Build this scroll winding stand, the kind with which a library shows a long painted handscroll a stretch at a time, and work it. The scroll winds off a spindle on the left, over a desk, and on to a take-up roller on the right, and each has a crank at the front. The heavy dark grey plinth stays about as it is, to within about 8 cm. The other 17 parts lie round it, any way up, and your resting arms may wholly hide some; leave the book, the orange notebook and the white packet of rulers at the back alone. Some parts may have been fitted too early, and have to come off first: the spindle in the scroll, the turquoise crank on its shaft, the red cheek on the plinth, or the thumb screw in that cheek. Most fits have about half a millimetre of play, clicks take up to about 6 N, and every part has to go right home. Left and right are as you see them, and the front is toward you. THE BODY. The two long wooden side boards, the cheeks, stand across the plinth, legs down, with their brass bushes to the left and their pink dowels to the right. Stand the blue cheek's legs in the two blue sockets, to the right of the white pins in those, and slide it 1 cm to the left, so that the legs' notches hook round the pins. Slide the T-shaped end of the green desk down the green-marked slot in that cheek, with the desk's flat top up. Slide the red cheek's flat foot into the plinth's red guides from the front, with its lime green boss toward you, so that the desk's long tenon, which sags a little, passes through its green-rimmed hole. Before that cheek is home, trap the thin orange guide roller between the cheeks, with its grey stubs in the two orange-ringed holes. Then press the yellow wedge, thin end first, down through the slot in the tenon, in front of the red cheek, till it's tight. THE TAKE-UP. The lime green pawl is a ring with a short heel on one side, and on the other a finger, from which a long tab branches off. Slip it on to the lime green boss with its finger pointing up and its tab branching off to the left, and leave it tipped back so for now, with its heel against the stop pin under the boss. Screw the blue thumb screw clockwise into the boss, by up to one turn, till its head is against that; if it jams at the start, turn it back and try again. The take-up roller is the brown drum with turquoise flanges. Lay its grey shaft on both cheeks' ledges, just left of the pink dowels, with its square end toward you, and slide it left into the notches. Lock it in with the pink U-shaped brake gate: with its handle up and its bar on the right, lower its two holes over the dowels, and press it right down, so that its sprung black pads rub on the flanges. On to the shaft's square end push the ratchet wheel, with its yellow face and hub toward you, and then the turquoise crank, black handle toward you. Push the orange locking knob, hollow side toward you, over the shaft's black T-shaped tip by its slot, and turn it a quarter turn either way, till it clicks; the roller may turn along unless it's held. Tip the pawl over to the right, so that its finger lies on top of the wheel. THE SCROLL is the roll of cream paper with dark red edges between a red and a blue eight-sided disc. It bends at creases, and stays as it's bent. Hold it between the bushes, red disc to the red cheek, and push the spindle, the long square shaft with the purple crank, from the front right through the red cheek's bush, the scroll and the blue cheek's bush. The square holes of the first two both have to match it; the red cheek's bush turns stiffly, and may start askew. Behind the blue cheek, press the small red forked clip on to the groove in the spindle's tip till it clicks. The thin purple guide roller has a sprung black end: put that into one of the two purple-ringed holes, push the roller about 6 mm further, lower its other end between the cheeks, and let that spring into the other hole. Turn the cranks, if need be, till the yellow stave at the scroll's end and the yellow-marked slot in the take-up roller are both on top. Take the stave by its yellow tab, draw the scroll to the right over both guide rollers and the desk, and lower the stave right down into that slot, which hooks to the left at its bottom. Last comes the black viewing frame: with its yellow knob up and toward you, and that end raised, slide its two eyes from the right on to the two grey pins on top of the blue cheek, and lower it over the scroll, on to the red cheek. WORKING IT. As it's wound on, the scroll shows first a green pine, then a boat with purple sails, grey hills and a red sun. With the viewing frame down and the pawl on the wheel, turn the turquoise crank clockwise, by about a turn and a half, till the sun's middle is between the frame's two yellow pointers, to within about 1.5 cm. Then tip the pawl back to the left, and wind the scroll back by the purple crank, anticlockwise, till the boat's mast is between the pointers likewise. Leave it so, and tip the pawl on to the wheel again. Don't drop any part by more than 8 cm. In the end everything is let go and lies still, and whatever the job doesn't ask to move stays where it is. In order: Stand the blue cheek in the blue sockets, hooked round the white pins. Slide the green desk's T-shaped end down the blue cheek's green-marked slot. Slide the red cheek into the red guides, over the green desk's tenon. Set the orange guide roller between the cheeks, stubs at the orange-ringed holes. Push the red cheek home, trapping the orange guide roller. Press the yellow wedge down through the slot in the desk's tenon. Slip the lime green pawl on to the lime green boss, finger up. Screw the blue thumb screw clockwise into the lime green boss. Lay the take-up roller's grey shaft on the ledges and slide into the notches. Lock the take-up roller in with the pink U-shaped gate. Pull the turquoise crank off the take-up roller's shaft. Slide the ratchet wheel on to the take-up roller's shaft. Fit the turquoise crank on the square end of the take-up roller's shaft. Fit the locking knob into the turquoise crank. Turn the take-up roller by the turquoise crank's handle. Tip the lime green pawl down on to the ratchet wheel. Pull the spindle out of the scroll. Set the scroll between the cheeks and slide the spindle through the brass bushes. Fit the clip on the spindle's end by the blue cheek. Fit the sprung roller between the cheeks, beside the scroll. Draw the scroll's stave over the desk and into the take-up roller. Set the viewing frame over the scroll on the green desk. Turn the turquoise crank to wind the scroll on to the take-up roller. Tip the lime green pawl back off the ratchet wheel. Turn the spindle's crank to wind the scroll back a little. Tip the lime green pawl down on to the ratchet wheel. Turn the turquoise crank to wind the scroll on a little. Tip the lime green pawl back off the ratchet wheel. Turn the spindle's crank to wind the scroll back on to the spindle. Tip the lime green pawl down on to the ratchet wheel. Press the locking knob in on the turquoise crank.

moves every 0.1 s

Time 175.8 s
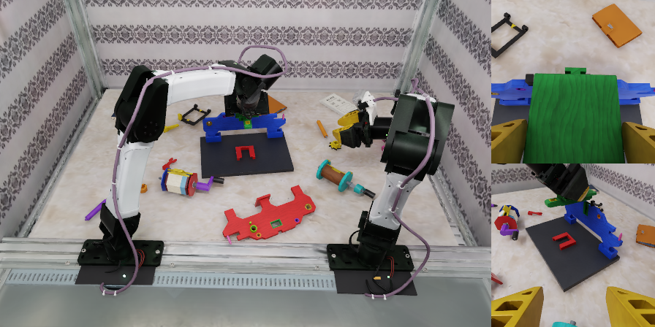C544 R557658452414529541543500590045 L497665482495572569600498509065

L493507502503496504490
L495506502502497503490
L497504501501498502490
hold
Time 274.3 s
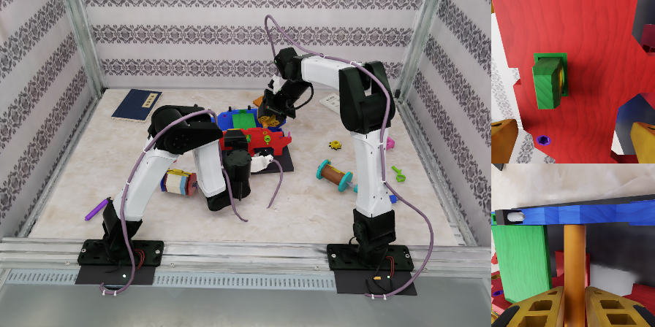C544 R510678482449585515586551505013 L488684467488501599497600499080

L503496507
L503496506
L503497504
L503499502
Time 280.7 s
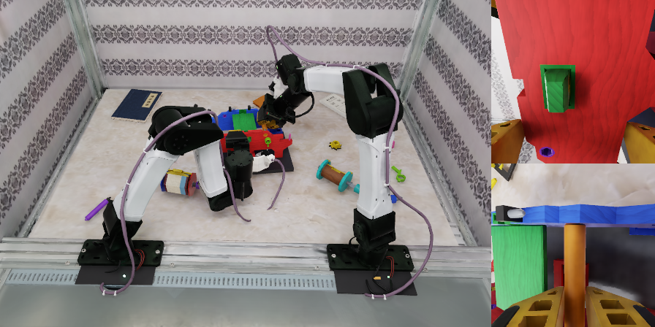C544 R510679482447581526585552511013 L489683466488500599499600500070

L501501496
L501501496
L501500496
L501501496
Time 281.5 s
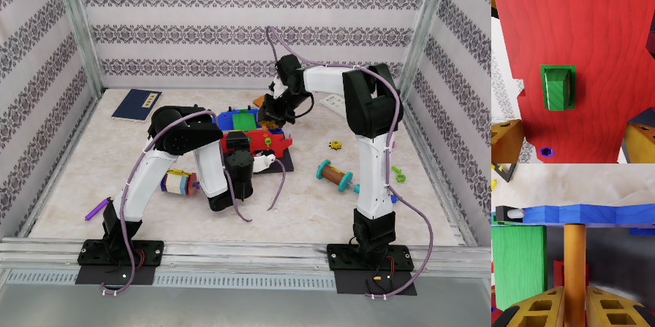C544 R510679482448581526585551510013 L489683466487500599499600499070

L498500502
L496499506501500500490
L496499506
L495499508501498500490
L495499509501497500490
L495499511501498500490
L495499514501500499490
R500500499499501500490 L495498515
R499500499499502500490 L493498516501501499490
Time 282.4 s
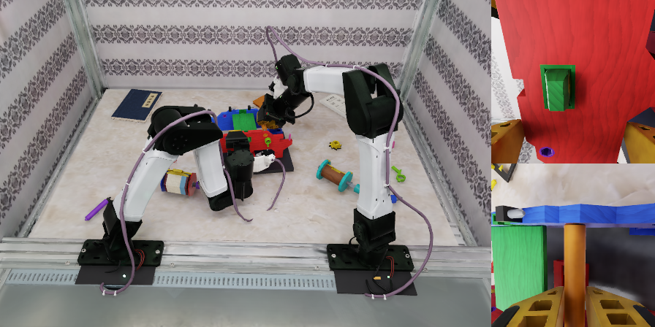C544 R510679482448581527585552510013 L489683466487501599499600499070

R500500499498501500490 L493497515501499499490
R500499499497500499490 L493497514
R501500499499498500490 L494498512501497499490
R501500499500497500490 L494498512501496499490
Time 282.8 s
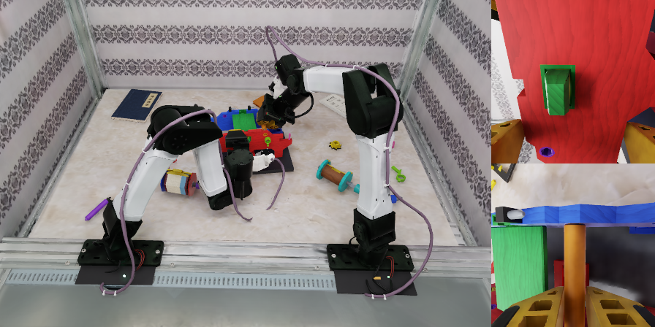C544 R509679482448581526585551509013 L489683467488501599499600499070

R501500500500498500490 L494498512501497499490
R501501500500500500490 L494499512
L494499512
L495499510
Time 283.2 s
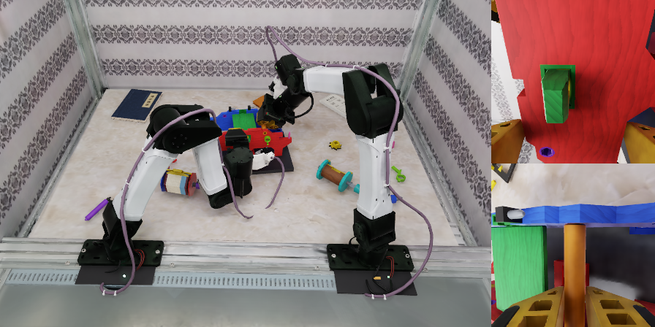C544 R509679482448581527585551509013 L489683468488501599499600499070

L495499506
L496499505
L496499505
L496499505
L496499505
L496499505
R500500499 L496499505
R499500498 L496499505
R499499498500500500514 L496499505
R500500499500500500508 L496499505
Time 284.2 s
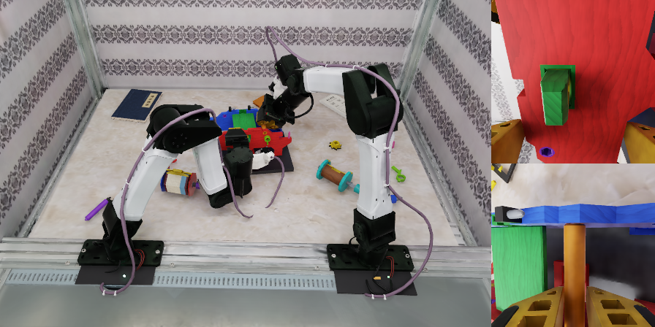C544 R510680482448581526585551509018 L489683469488501599499600499070

R500499499500500500506 L496499504
R498495502 L497499503
R498495502 L496499503
R498495502 L496499503
R498495502 L496499503
R505488496500499500500 L496499503
R512481490499498500500 L496499503
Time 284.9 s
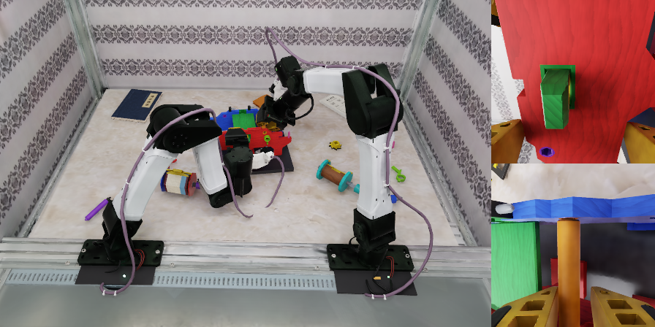C544 R510680481449582525586551509021 L489683469488501599499600499070

R514475488 L496499503
R514469488 L497499503
R511472494502499502500 L497499503
R508476501504500502500 L496499503
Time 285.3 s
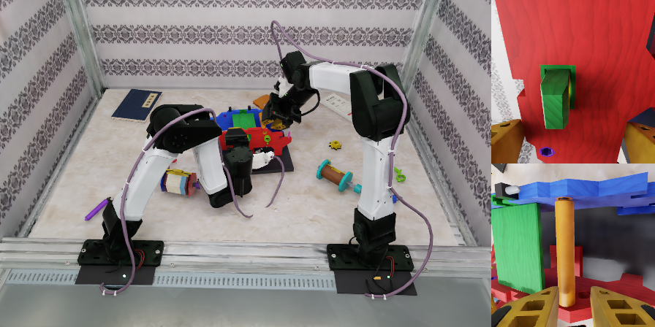C544 R514676477450583524586550507021 L489683469488501599499600499070

R502481504505500503500 L496499503
R499484504504499503500 L496499503
R499485504504499502500 L497499503
R499485504504499502500 L496499503
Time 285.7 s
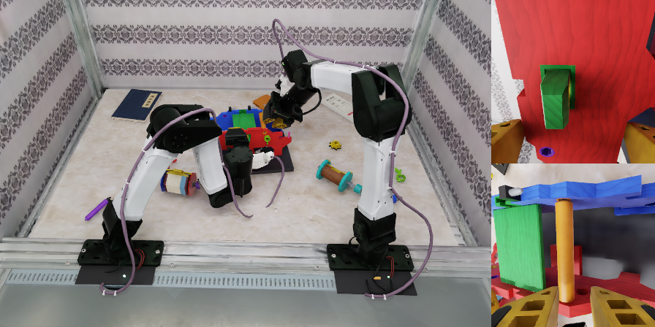C544 R514675477450583524586550507021 L489683469488501599499600499070

R499485504504499503500 L496499503
R499485505504499503500 L496499503
R499485505504499503500 L496499503
R498487504504499502500 L496499503
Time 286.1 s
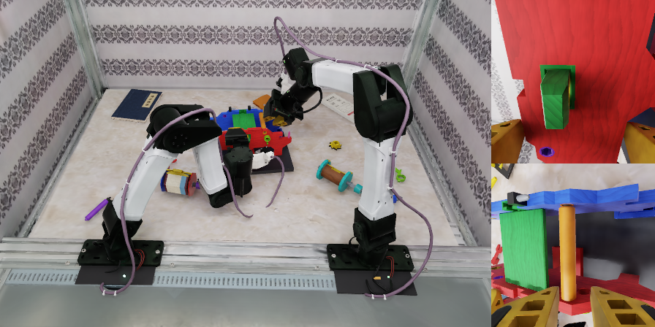C544 R515673478449582526586550508021 L489683469488501599499600499070

R498492502502499502500 L496499503
R498497500 L497499503
R498500499 L496499503
L496499503
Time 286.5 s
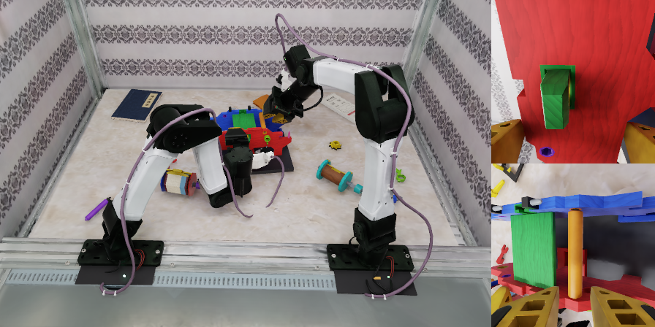C544 R514671478448581527585551509021 L489683469488501599499600499070

L496499503
L497499503
L496499503
L496499503
L496499503
L497499503
L496499503
L496499503
L496499503
L496499503
L496499503
L496499503
L497499503
L500497500501500498490
L504494498502502497490
L504494498502501497514
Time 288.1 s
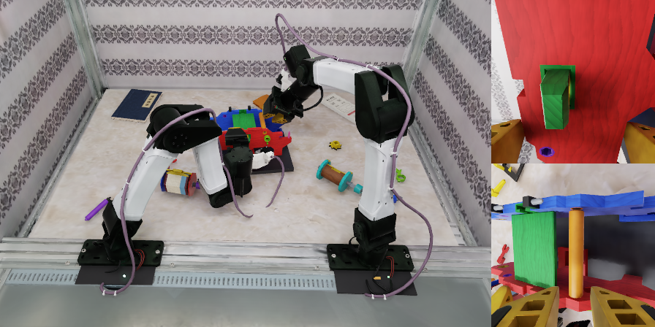C544 R514671478448581527585552509021 L489683469488501599499600499070

L504494498501501497507
L503494499501501497506
L504495497501502498500
L506495496501502498500
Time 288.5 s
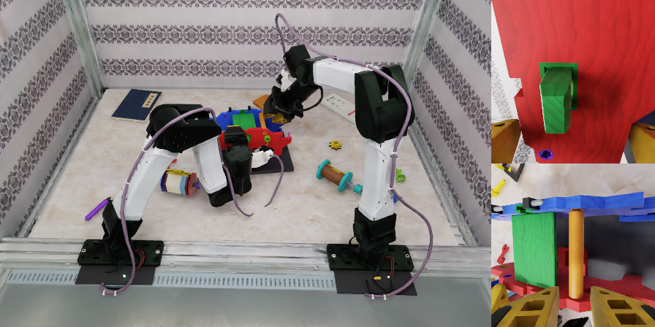C544 R514671478448581527585552509021 L488683470487501599500600499076

L506495496501502498500
L506495496501502498500
L502495490501500498500
L499495484502498498500
L497496481501498499500
L495497482500497501500
L492497483499497503500
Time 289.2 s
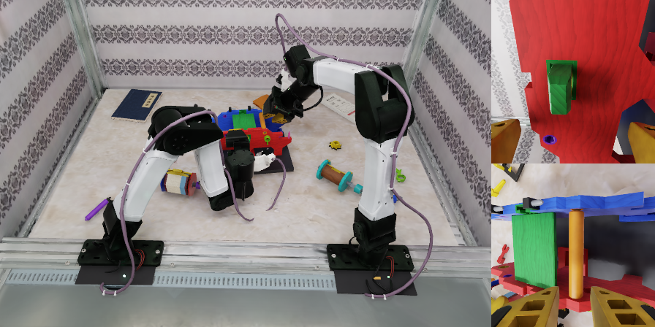C544 R514671478448581527585552509021 L489683466486500599500600500076

L493494484499497503500
L494492485499498503500
L499489487500500501500
L503487488500503499500
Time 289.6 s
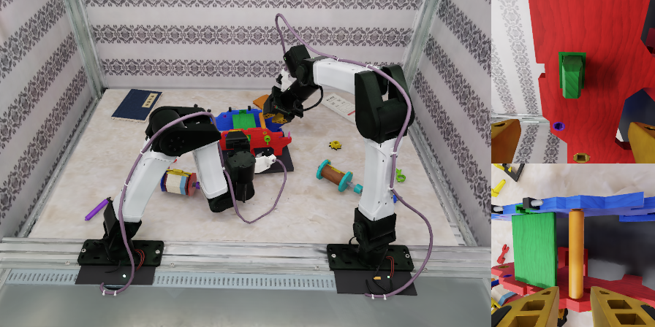C544 R514671478448581527585552509021 L489681463486500599500600500076

L502490491
L500493493
L498497495
L497500495
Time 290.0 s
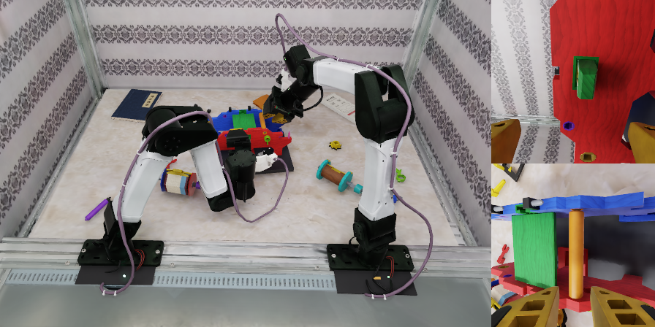C544 R514671478448581527585552509021 L490679462487500599502600500076

L498500495
L499499496
L500498498
L499498499
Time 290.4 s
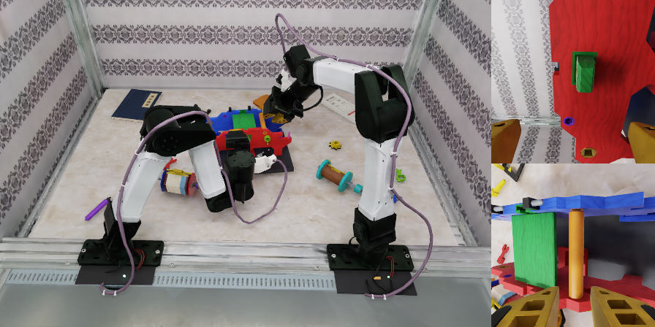C544 R514671478448581527585552509021 L490679460488501599501600500076

hold
hold
hold
hold
L499496487500500500469
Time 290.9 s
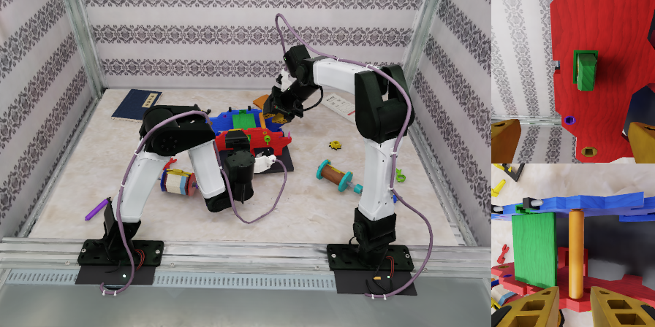C544 R514671478448581527585552509021 L490679460488501599500600499069

L497491474500500500469
L483474468500499500484
L470459469
L453452479501495499500
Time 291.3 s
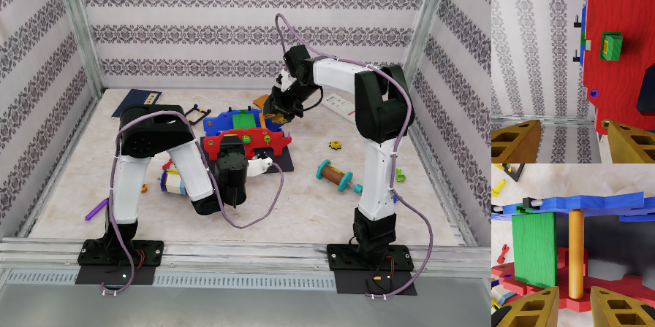C544 R514671478448581527585552509021 L485669450491500600502600500046

L447455486500495500500
L450471494499496504500
L455481500498497507500
L461489505498498509500
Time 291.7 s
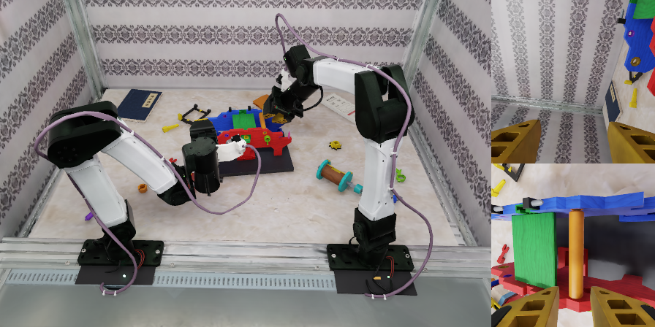C544 R514671478448581527585552509021 L469655447488499599509600503046

L462493510497499509500
L464494513497501508500
L465495515497502508500
L474501515496504500500
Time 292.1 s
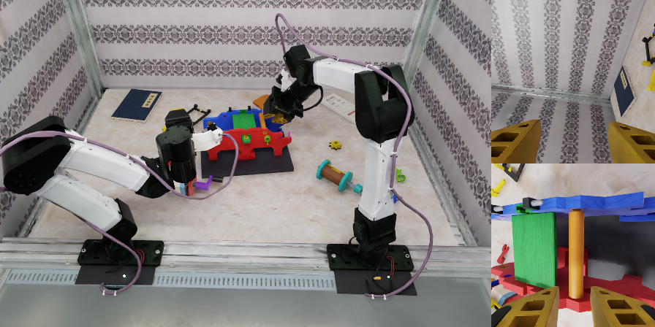C544 R514671478448581527585552509021 L454650449484498599509600503046

L483505514495506492500
L489509514493507485500
L490510514492507480500
L491508514491506477500
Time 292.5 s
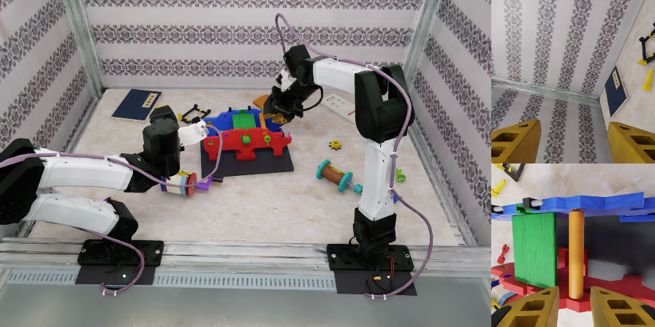C544 R514671478448581527585552510021 L446651453486504599523597499046

L493504515491505475500
L496500514491503473500
L497500514490502472500
L497500512490500472500
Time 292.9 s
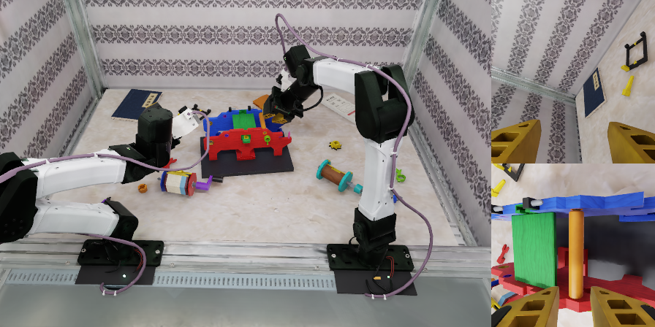C544 R514671478448581527585552509021 L442653456489516598546588491046

L496500511490498472500
L495499512490497472500
L493499514490496472500
L492501516489494473500
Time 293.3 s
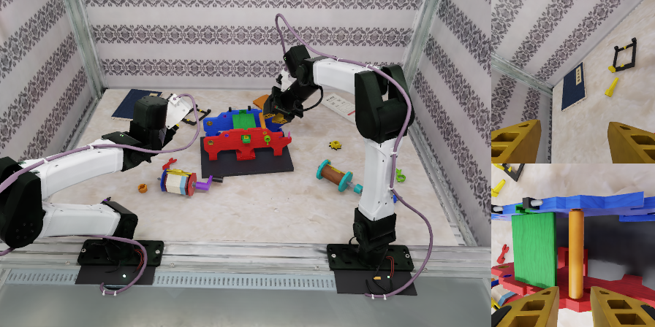C544 R514671478448581527585552509021 L439653459489528595568572487046

L493503517489494473500
L496504515489493474500
L496502514489492474500
L496501515490491474500
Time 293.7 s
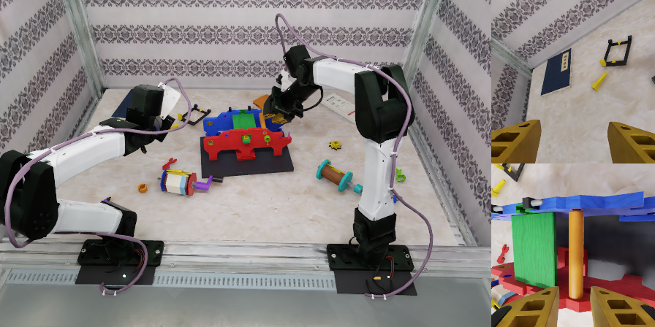C544 R514671478448581527585552509021 L435655463489541590585552486046

L494502516490489474500
L495503515490488475500
L496502514490488476500
L495502516490487476500
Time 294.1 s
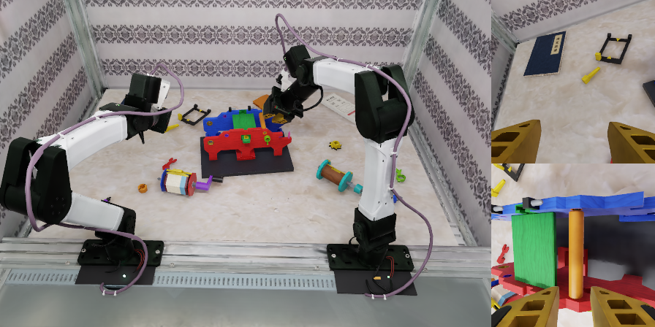C544 R514671478448581527585552509021 L433657466489553584595529493046

L493502517490486476500
L494504517490485477500
L496504515491485477500
L496504514491484478500
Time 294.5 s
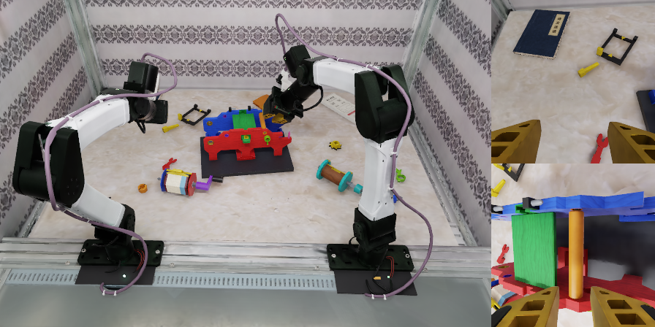C544 R514671478448581527585552509021 L431659469490564576599508507046

L495504515491483478500
L493504517490482479500
L493506517490482479500
L494506516490482480500
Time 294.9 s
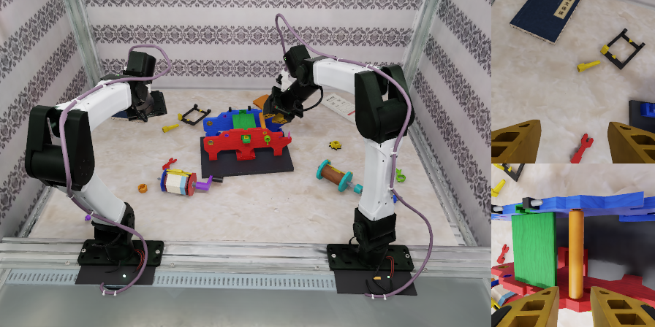C544 R514671478448581527585552509021 L429661473490573568596490525046

L495507514490481480500
L494508515490481481500
L493509517490480481500
L493510517490480482500
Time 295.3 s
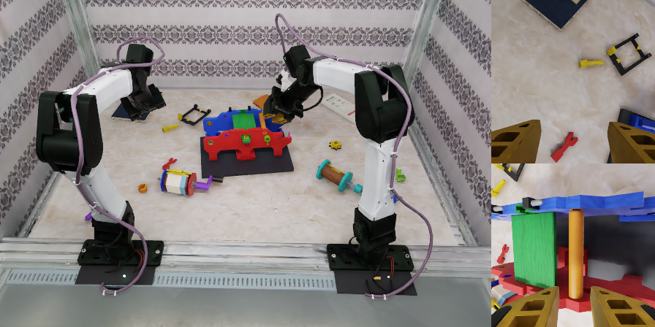C544 R514671478448581527585552509021 L427663477492580559587476544046

L494510516490479482500
L494509514490479482500
L494509512490479482500
L493512514489478483500
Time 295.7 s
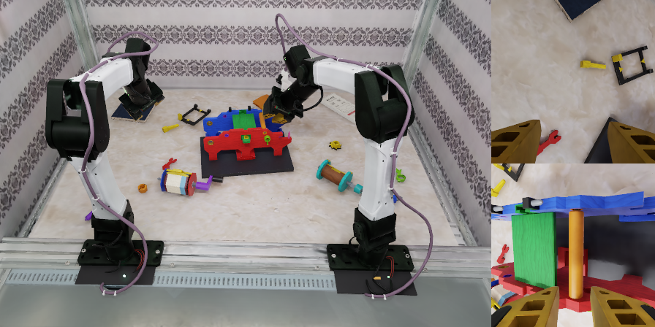C544 R514671478448581527585552509021 L426665480495586551571467563046

L493515517489478483500
L494516517488478484500
L494516514488478484500
L495514512488477484500
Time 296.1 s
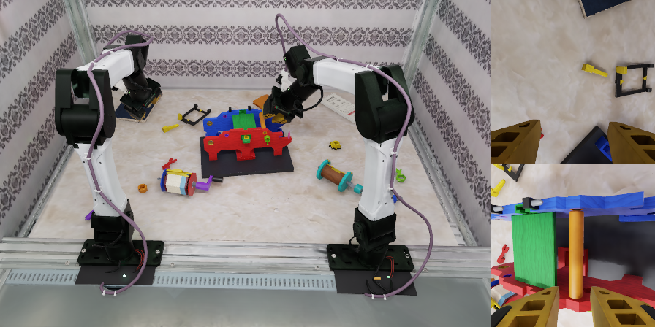C544 R514671478448581527585552509021 L424668485498591542550465579046

L495513510488477484500
L495514510487477485500
L495516509487477485500
L495517510486477485500
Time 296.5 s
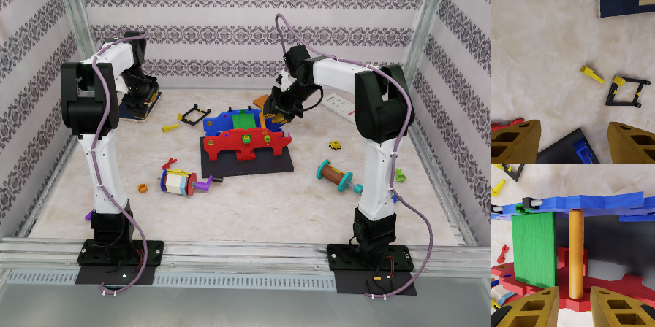C544 R514671478448581527585552509021 L424670488503594534526466590046

L495519509486476485500
L495522514486476486500
L495526516485476486500
L496531520485476486500
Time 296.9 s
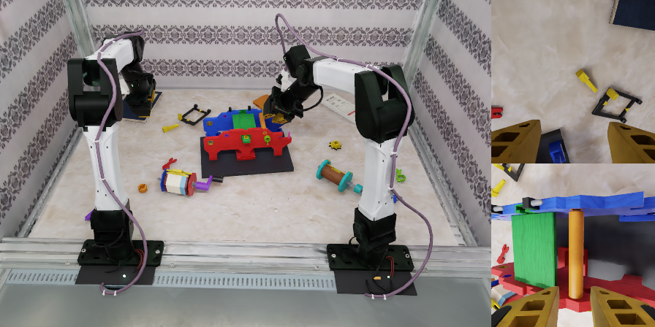C544 R514671478448581527585552509021 L423674494508596527501473596046

L496534521485476486500
L499535518485477487500
L501533515486479488500
L501530511487482489500
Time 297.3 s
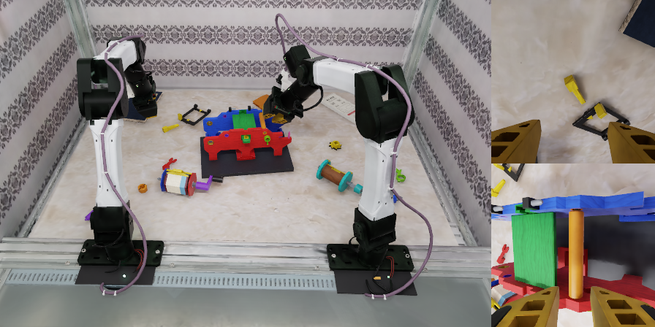C544 R514671478448581527585552509021 L424682501514597521478483596046

L500523505489487492500
L499521504490489493500
L498520503491491494500
L498521503491492494500
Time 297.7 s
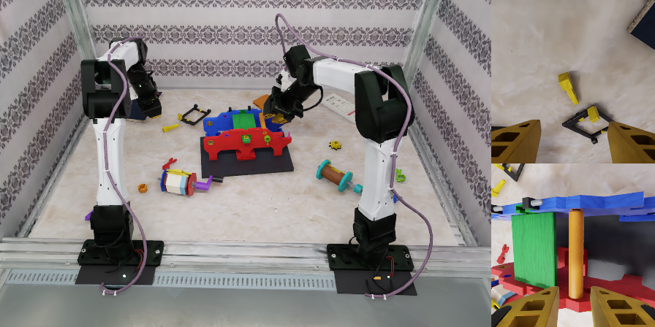C544 R514671478448581527585552509021 L425684504518597519468488594046

L497523502491492495500
L497523501491493495500
L497522502491493495500
L497522502491493495500
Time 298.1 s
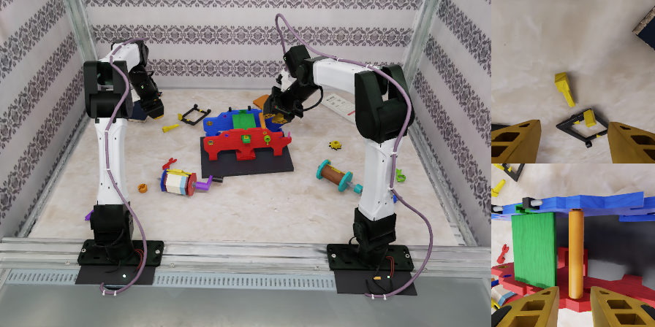C544 R514671478448581527585552509021 L426687506520596517461491592046

L496520501491494496500
L495519497492496497500
L495517496493497497500
L495516495493498498500
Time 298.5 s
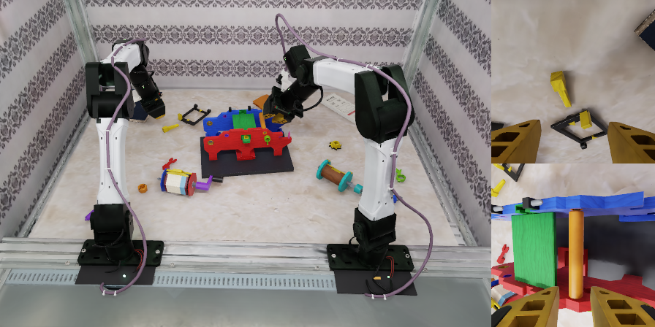C544 R514671478448581527585552509021 L426688507521596517458493591046

L495516495493499498500
L494516495493499498500
L495514495494499498500
L497509496496500499500
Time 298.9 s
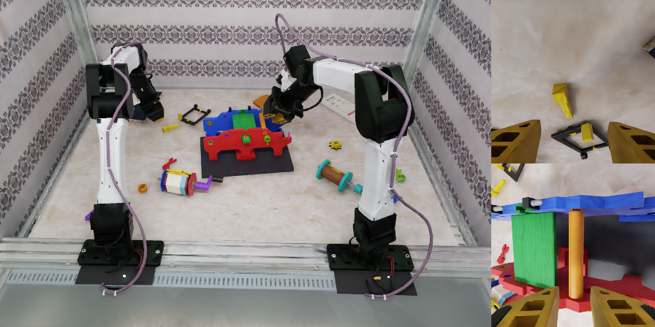C544 R514671478448581527585552509021 L424691506522597512457499590046

L500502498
L502499500
L502499501
hold
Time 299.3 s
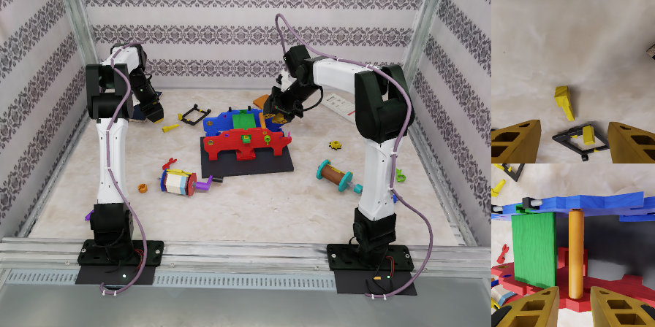C544 R514671478448581527585552509021 L424692506522597511456500590046

hold
L505508507503501499500
L509515513506501499500
L509516514506501499500
L508522513505500499500
L509522512505500499500
